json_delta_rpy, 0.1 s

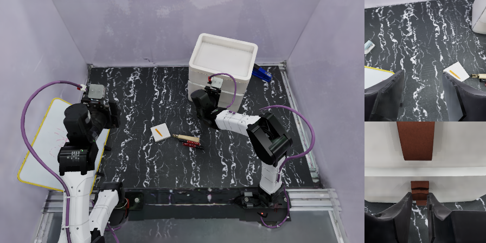R 448 -109 121, 89 -33 -30, -35 -94 1, 20. L 251 286 323, 94 -14 -31, -14 -99 -1, 54. Camera -178 32 975, 50 0 -87, -1 -100 -1

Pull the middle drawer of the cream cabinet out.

{"right": {"position": {"x": -11.7, "y": 4.1, "z": 0.0}, "rotation": {"roll": 0.0, "pitch": 0.4, "yaw": -0.1}, "grip": 0.04}}
